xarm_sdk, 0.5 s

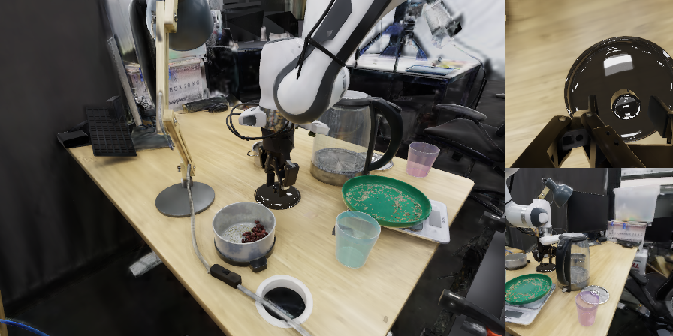R 602 98 26, 0 0 -100, -97 23 0, 54. Camera 209 526 406, 66 -58 -49, -67 -74 -2
arm.set_servo_cartesian([601.8, 98.1, 25.6, -180.0, 0.3, -103.3])
arm.set_gripper_position(519)

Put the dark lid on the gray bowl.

arm.set_servo_cartesian([599.1, 97.8, 27.6, -180.1, 0.1, -103.4])
arm.set_gripper_position(523)
